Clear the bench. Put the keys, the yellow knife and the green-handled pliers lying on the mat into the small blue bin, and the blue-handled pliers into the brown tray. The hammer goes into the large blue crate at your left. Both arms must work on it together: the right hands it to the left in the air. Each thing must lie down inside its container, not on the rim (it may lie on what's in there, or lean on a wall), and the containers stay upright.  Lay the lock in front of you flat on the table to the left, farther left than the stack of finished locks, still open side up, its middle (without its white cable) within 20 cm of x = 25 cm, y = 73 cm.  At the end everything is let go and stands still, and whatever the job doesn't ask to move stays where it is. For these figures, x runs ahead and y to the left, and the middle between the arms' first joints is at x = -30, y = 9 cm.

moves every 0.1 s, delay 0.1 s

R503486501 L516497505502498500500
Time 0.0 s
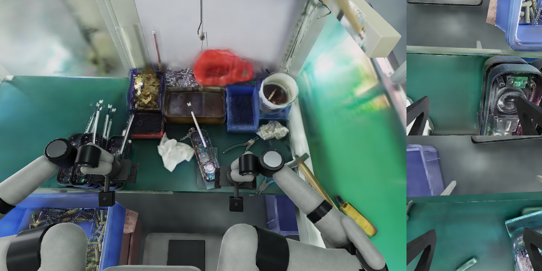C563 R527707309504600500400504506089e583641248 L431695310500600500400500499089e371633252

R506471500 L533495510504496501500
R521470506501515500500 L554493515507496500500
R530478507501530500500e502422487 L564492519509495500500e525534534
R543490505499536498500e495422486 L570493520510494499500e531518541
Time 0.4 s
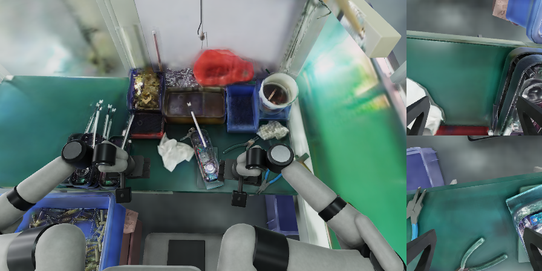C563 R531698312501600501402501521089e584629246 L444695314497600506400498492089e375643259

R546493505499537499500 L567491524511494500500
R548490515502538499500 L563493527511494501500
R548494513501538499500 L566497522509494501500e545497546
R545502508500537500500 L567498521509494501500e550492544
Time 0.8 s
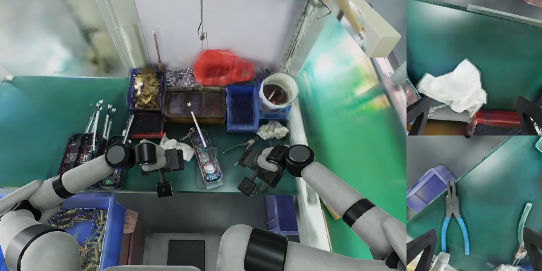C563 R548695316501600501426500567089e582608242 L470694322495598518402498482089e390648274

R544503508500537501500 L567495525511494501500
R542501509501537501466 L563496521510495500500
R540501509501536500466 L557499514507496500500e552493526
R532502506500536500479 L539499509505497501500e536487518
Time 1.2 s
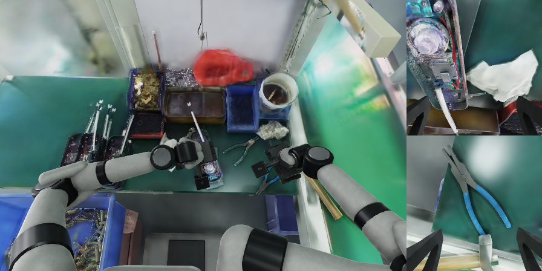C563 R566696319500600501470499595066e581604240 L494695330491595529404499473089e409647288

R527502506500537501500 L524497507504499500500
R522502505500536502500 L511497503
R523502506500537501500 L504501501e504483504
R523502507500537500500 L502502500e503477504
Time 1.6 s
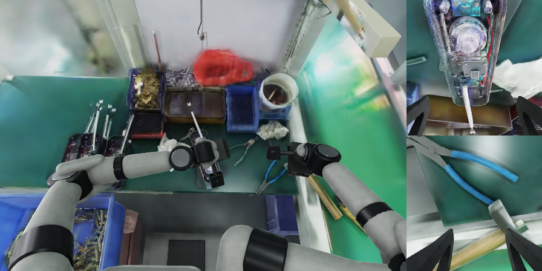C563 R579697321501600500524500597053e582607241 L503694332491594533404500472089e418643292

R521503508500537501500 L500499502
R521501509501537501500 L500499502
R522502508501537501500 L500502499e503483502
R518502507501531501500 Le504476503
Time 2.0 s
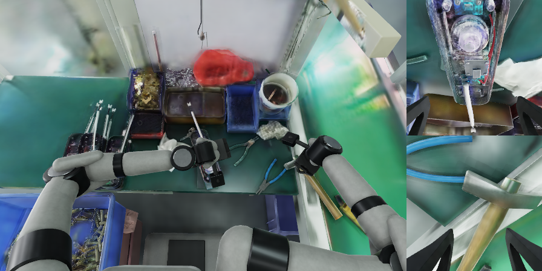C563 R590698324501600499571499570053e583616245 L503694332491594533404500472089e418638293

R514502507501526501500 L499498503
R505501504500514501500 L501498503
R499500502500504501500 L500500501e503488501
R498499500 Le502488501
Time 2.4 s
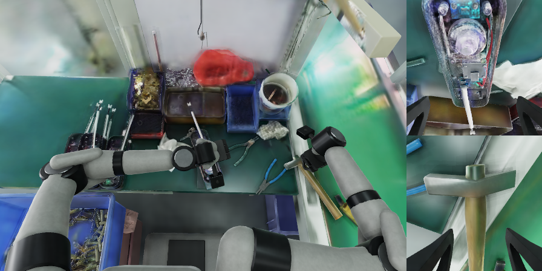C563 R596699325501600500589499545053e583623248 L502694333490594533404500472089e419634294

R499499499
L500502498
L500502498
hold
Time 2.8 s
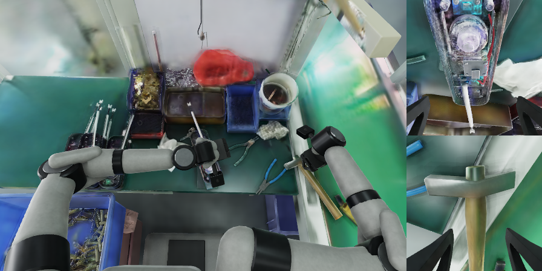C563 R595699326501600500589499545053e583623249 L502694333490594533404500471089e419632294

hold
hold
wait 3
L501513504
L502527507
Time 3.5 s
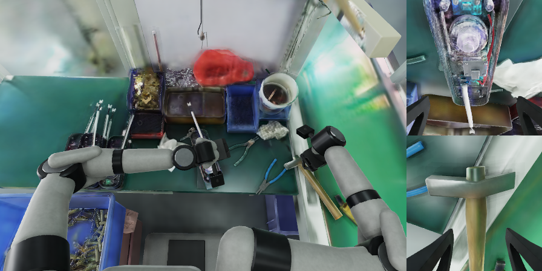C563 R595699326501600500589499545053e583623249 L502695333490594533404500471089e419631294

L501533505
L502532501e510505501
L504525499e510501502
L503520500
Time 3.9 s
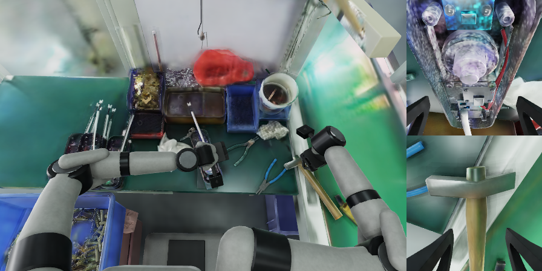C563 R595699326501600500589499545053e583623249 L502707335490594533404499471089e422635294

L503512501
L502511499
L501509498
L502505499
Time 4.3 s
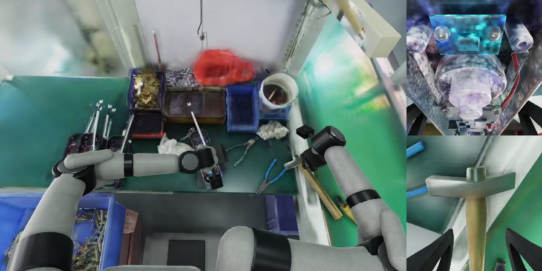C563 R595699326501600500589499545053e583623249 L502712336490594533404500471089e424636294

L502502499500500500460e503497501
L501502499500500500460e503496501
L501500499500500500460
L500500499500500500460
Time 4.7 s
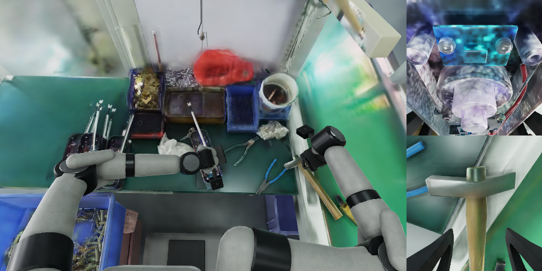C563 R595699326501600500589499545053e583623249 L503713336490594533404500471072e425636294

L500500499500500500460
L500500499500500500460
L500486499
L500473500
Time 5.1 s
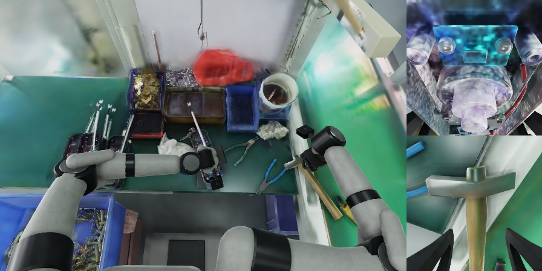C563 R595699326501600500589499545053e583623249 L503713335490594533404500471072e424635294

L502459501
L504449507
L505456507
L503469504e501475499
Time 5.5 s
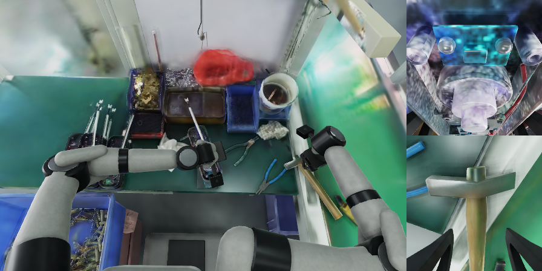C563 R595699326501600500589499545053e583623249 L502701335489594532405499470072e422629294

L502484502e502482499
L503489504
L503493504
L503494504
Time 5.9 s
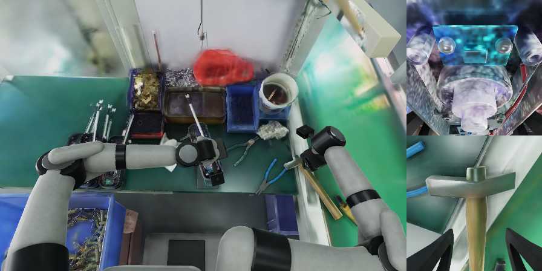C563 R595699326501600500589499545053e583623249 L502696334489594531405498470072e423624294

L503494503
L503494503
L503495502
L503496501
L502497501
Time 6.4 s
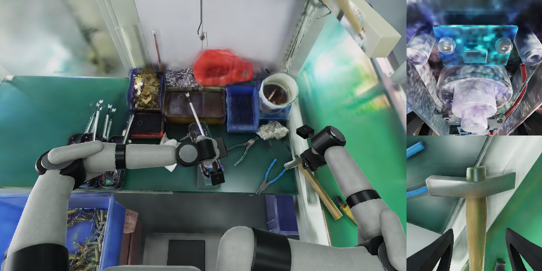C563 R595699326501600500589499545053e583623249 L502696335489594532404499471072e423623294

L501498500
hold
hold
hold
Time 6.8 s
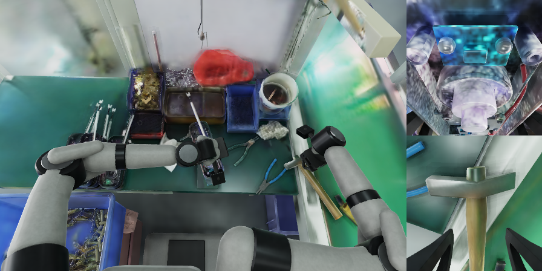C563 R595699326501600500589499545053e583624249 L503695335490594532404500471072e422623294

hold
R499514499 L486493498
R499527497500501500500 L472485495500499500490
R498534496 L453476493500497500490
R498532497 L443472492500496501490
R500520500 L436473492500496501490e453464465
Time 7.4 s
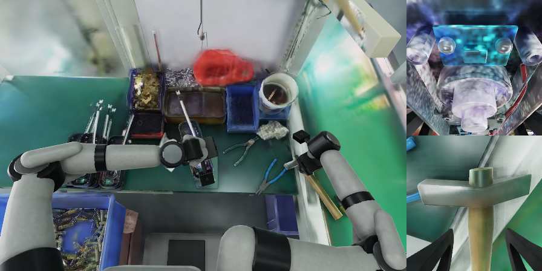C563 R594707324501600500590500544053e583627249 L491688332490594533405500470072e411617289

R500511501 L435475495500496501490e456466459
R501506502 L432481496500496501490
R502506502 L430485497499496501490
R503506501 L430489500499496500490
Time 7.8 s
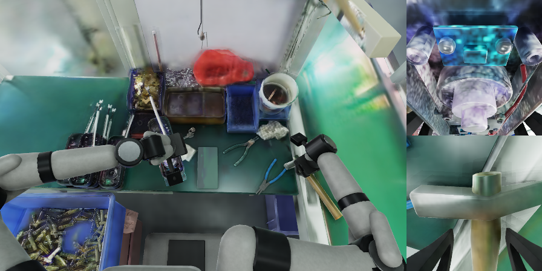C563 R594711324500600499590501544053e583630249 L467678329489594532406500467072e394605274

R502505501 L430490503500495500490
R502503501501499499460 L430494505500495500490
R502503502501499499460 L431497505499496500490
R502502501500500500461 L429498508500495500490
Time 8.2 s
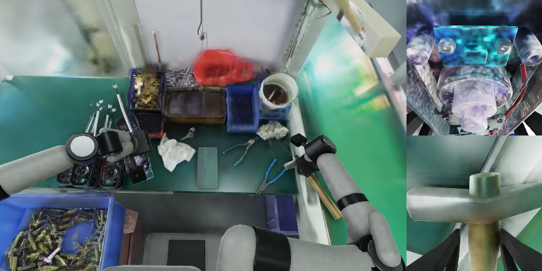C563 R594712324501600500590499544035e583631250 L441675330488594531406500465072e384599256

R500502500500500501471 L426498509500494501490
R499502500500500501471 L428500507500495500490
R500503499500499500471 L430502505499496500490
R500503499 L429505504499496500490e492505486
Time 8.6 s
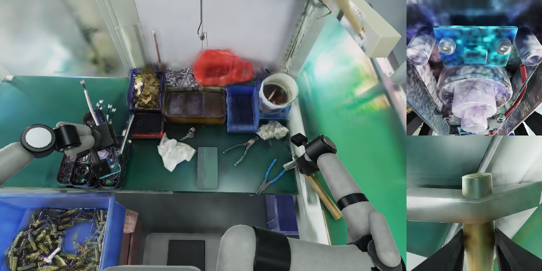C563 R595712325501600500590499544030e583631250 L414673334487594532408501461072e380597245

R500502500 L429506505499495500490e492506491
L429510502499495500490
L429514499498495500490
R499489500 L431512502498495499490
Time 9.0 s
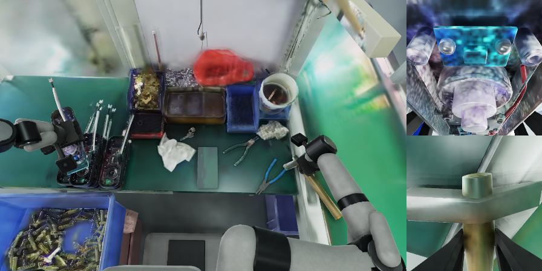C563 R595712325501600500590499544030e583630249 L387675337486594532409500458072e378599243

R499476500 L432510504499496499490
R501463501 L432513504499496500490
R505452505 L435515502499496499490
R507457505502502497490 L441522502499496499490
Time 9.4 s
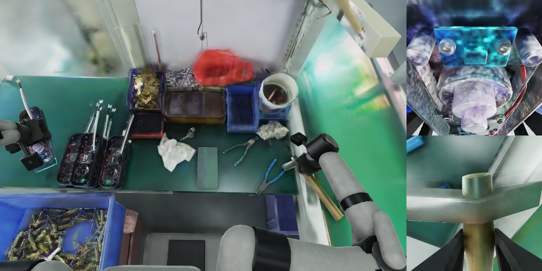C563 R593706324498600499589502546030e583627249 L359677339484594531411500454072e377603247

R506468503 L445528502499497499490
R504482501 L461540501498498499490
R504488502 L476548500498498498490
R504491502 L489553500e497535515
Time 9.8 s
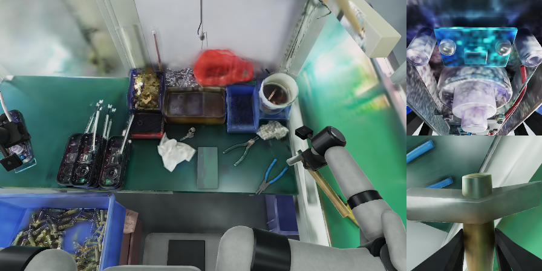C563 R593698324499600499589501545030e583622248 L338686341482594530413499451072e376612256

R504492502 L493551503e498535513
R504492502 L492546497
R504492502 L494542495
R503493502 L495531497
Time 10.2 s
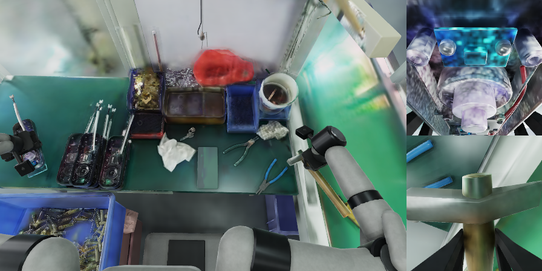C563 R594697324499600500589501545030e583622248 L337705342484594530412500452072e376624261

R502495501 L497523500
R501497501 L498513499
R501498500 L497506498
L496500498500499501518
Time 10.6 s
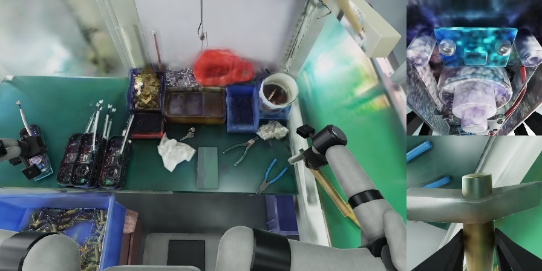C563 R594696325500600500590500544030e583621248 L337713342484594530412501452072e377629263

L496500499500499501518
L495500498500499501517
L497504495
L498507493
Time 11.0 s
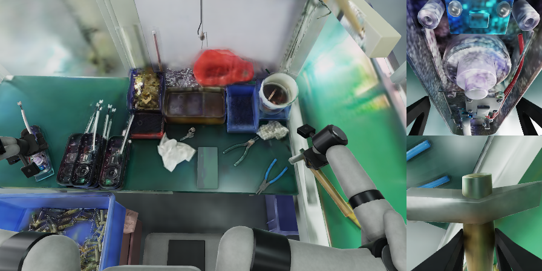C563 R594696325500600500590500544030e583621248 L336711344484594531413501451088e377628263

L498505495
L499505496
L501504497
L501504498
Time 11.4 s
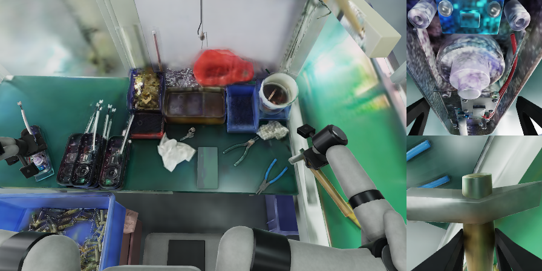C563 R594696325500600500590500544030e583621248 L335711343483594531413501451088e377628263

L500502499
hold
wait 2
R494493504500487500490
R488486508500474500490
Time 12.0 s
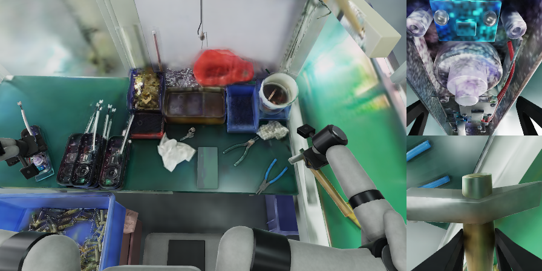C563 R594696325500600500588500547030e583620247 L335711343483594530413500451088e377628263

R486481509500467500490
R488481507500468499490
R488485503500469499490
R485486502500469499490
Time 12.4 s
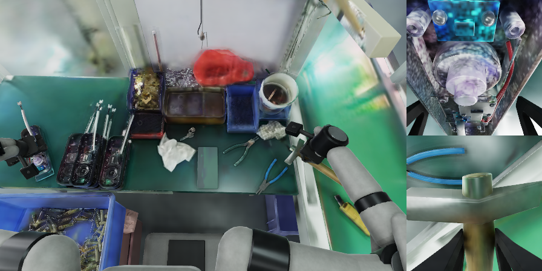C563 R588688328499600501560500580030e583613244 L335711343483594530413500451088e377628263

R485487501499469499490
R485487501499468499490
R482488500504469500490 L501483499
R481487500509471502490 L502465498
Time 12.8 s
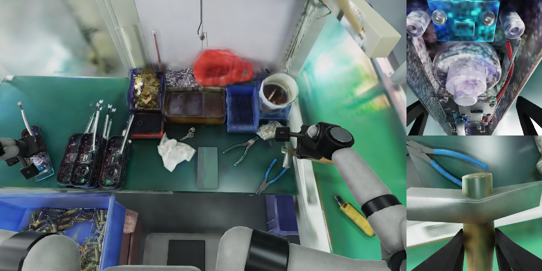C563 R580683329499600501519499598030e582607241 L335711342483594530413500451088e377627262

R479487497512472503490 L509443495
R478488496513472503490 L514430494
R475490493513472504490 L524433488501501500500
R475492492513472504490 L530439484501501499500
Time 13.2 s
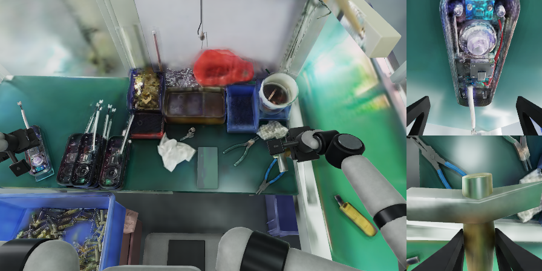C563 R570679329491598516479482596030e579597236 L340692339484594530413501451088e375615255

R474494490513472503490 L546456483500507490500
R472495489513472504490 L557468484500512481500
R471496488512472504490 L564481484500513478500
R471496488512472504490 L567488483499513479500
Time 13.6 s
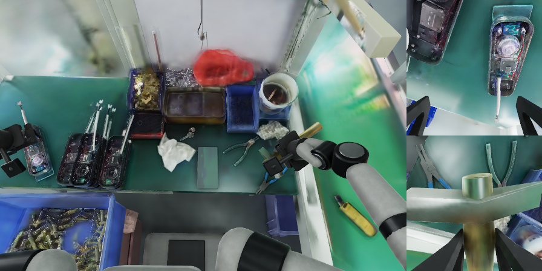C563 R559676325477593528445464575030e576593233 L359676333503595531410516460088e375603245

R469496489513472505490 L569490486499513478500
R468496490513471506490 L569487490500513478500
R468497490512471506490 L569489492499514478481
R466496492512471506490 L571491493499514478481
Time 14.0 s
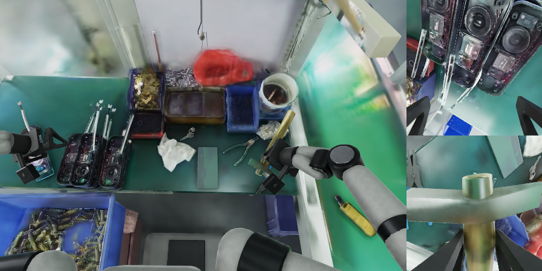C563 R548674321461586532423450540030e576593233 L386672327537589526413543475084e375602243

R457495491509477512490 L573492498500514478490
R452493492505484517490 L575494499499514477500
R440494491501487524490 L574497499498514478500e496526521
R432496491498488530490 L574495500498514478500e496531524
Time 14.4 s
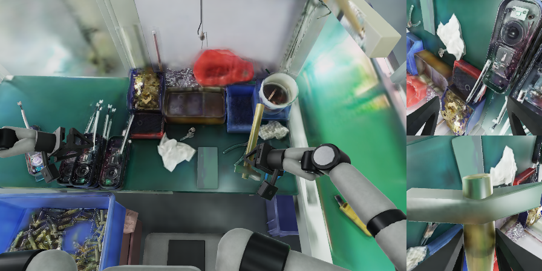C563 R532671319439574529425434510030e579599236 L413669327565574516426567490068e375606248

R425496492497488533490 L573497499498514478500
R425494494497489533490 L570500497498514478500
R424490496498489533490 L568495498500510469500
R425489497498489534490 L564492499501504462500
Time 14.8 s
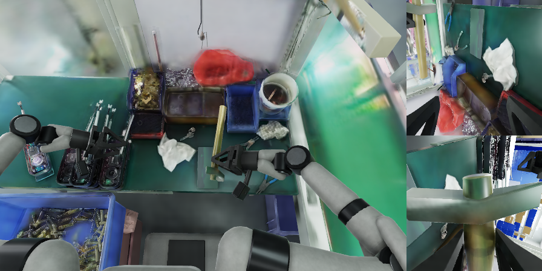C563 R504670318412544517456410502030e582618245 L441667327587549502451587500068e375621257

R432490497498489532490 L556500497499501462500e504572508
R440491497499490528490 L552501496499501464500e511583505
R459492496499493519490 L545501496498501478500
R474493495498495513490 L539502494498502492500
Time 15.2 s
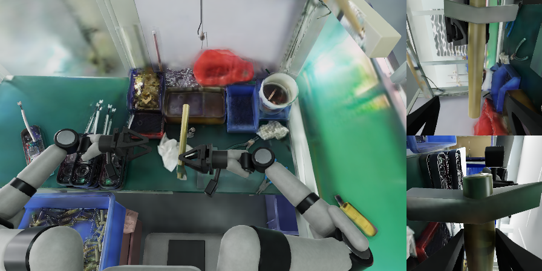C563 R480668318401509505491400499030e578647254 L462666327600504500496600500068e378644262

R489495496499497507490e490529498 L533495499e510522504
R495497497499499504490e493526495 L533490501e511526503
R497500495498499503490 L531495498
R495497492499497503490 L527500496
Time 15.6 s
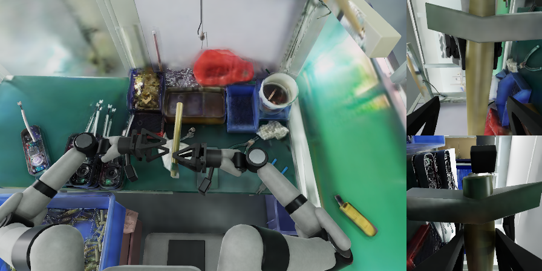C563 R477667319400503504497400500030e575657255 L474666327600501499499600501068e382654264

R496495496500498503490 L516497498
R497496496e497507499 L508496498e503508499
R498497497 L503497499e502506498
R498499498 L502496498
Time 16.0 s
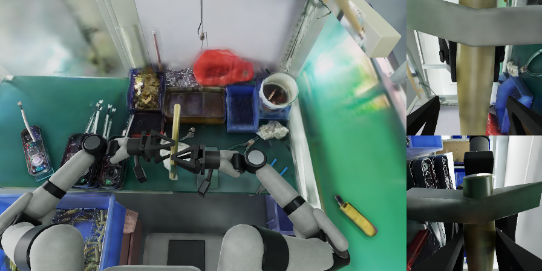C563 R476667318400501503499400500030e574658255 L480667327600501500499600500069e384658265

R499499498 L502496497
L502496497
L501498498
hold
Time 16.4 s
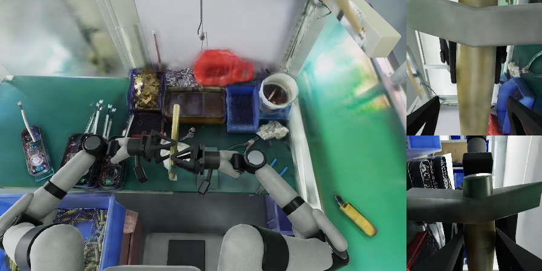C563 R476666317400500502500400500030e574659255 L480666327600500499500600500068e384659265

hold
hold
hold
L500501500500500500481
L501502500500500500481
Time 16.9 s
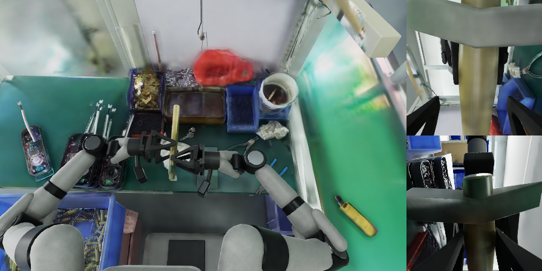C563 R476667317400500502500400500030e574659255 L480666326600500499500600500064e384659264

L501502500500499500460
L501502501500499500460e502506498
L500501501500500500464e502505499
L500501502500500500471
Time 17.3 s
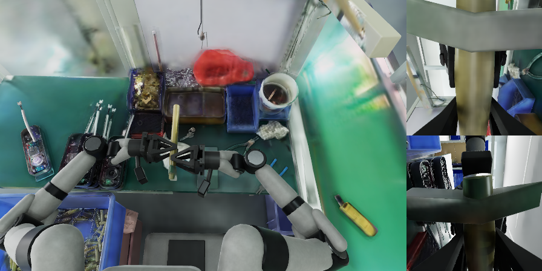C563 R476666317400500502500400500030e574659255 L480667326600500499500600500030e385660264

L500500501500500500471
L500500501500500500471
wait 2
R500501500500500499531
R500501500500500499531
R500501500500500499527e499504498
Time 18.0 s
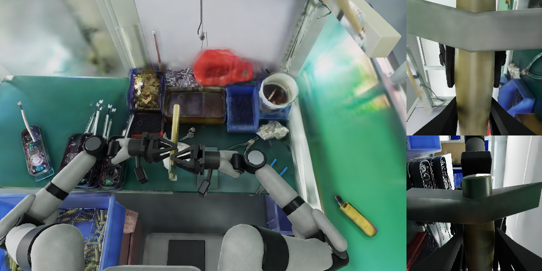C563 R475666317400500502500400500042e574659255 L480667326600501499499600500030e385660264

R501503501499501499507e499505498 L501498499
R500503500 L501497499
R500503500 L501497499
L501497499
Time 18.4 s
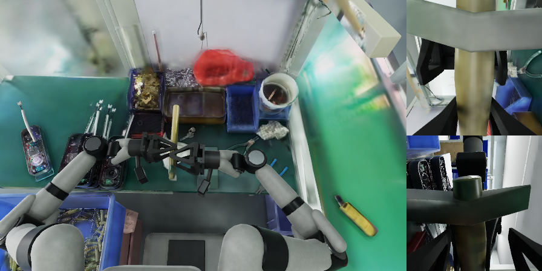C563 R475666317400500502500400500058e574660254 L480668326600501499499600499030e385660264

R518503500 L483497497
R536503500 L464497495
R552512499496504489500 L451500493500498507490
R558523499491508478500e528445477 L451503491499496513490e473471475
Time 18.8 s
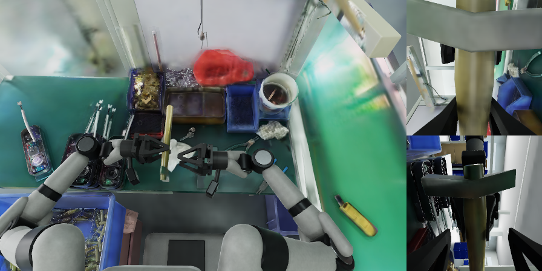C563 R484666317400501502499400501058e577654252 L472667325600501498499600500030e381656261

R561532497489511468500e524422478 L456501484498496522490e470449472
R557538495487513465500 L459504482496495530490
R558541493485513462481 L460505478497495534490
R561537495485513462481 L457501482498494534490
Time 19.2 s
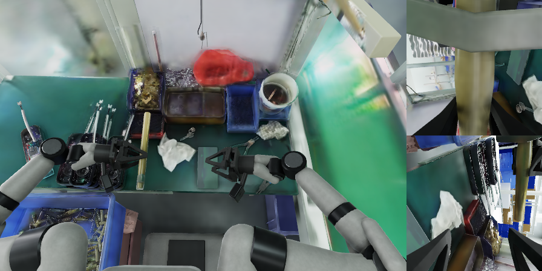C563 R507678316411543514460410519054e584626244 L456667318595531503470595496030e372635251

R562531496487513463490 L457501481498494534490
R562528496488513463500 L456502482498494534490
R563526495487513463500 L457504480497494532490
R562525495487513464500e492482497 L456504481497492531490
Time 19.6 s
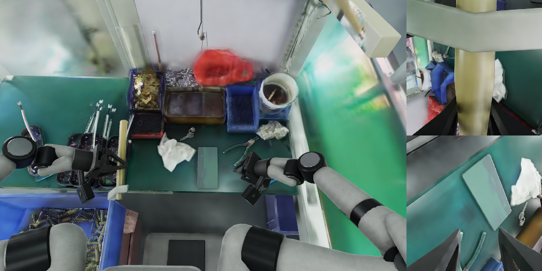C563 R532691314448584515428447545038e580602243 L440667310572569507432572490030e374600241

R558524495488512467500e498494498 L448507476495487524490
R551521497489511470500 L440510472493483518490
R534515498492508479500 L434514471492481516490e526472471
R520510497495505488500 L435514472493480516490e521481474
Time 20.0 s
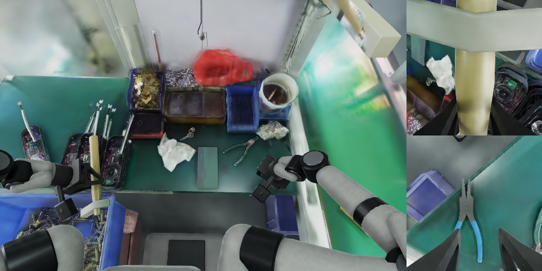C563 R555700312493600504423492564038e578598243 L421672299548587510418549470030e385581231

R508505498498502495500 L433515471493480517490
R502501500 L431515471493480518490
L430516470491480518490
L431518467490480517490
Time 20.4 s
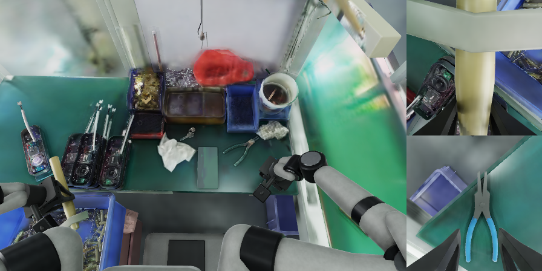C563 R558702311499600501425499566038e578599244 L398678287528595511422529445030e392575224

L434526466490478517490e502501499
Re503505497 L437532466489477518490e496506502
Re503506497 L449543472492482512490
R500500502 L459550478496487507490
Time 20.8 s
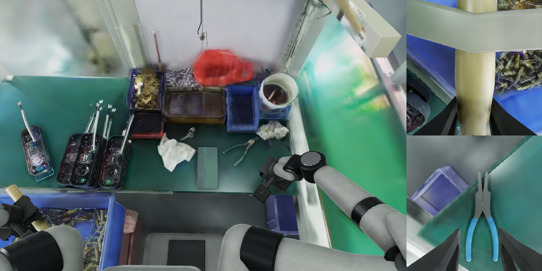C563 R558702311500600500425500566038e579599243 L374690275505600503439505421030e393576225

L470562478497490503490
L480566482497492502490
L487568488498493501490
L490569488498493500490
